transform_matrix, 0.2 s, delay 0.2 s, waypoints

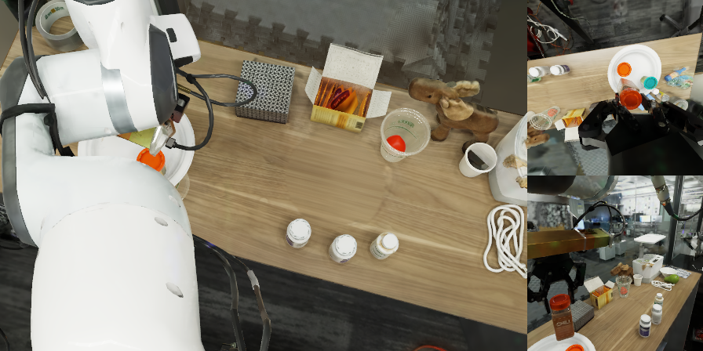R 557 327 283, 0 4 -100, 16 99 4, 46. Camera 259 62 1082, 28 8 -96, 26 -97 0
matrix: -0.987 0.158 0.002 0.557 0.158 0.987 0.042 0.327 0.005 0.042 -0.999 0.283; gripper: 0.046

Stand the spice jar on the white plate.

matrix: -0.966 0.260 -0.002 0.543 0.260 0.966 -0.005 0.380 0.001 -0.005 -1.000 0.297; gripper: 0.007
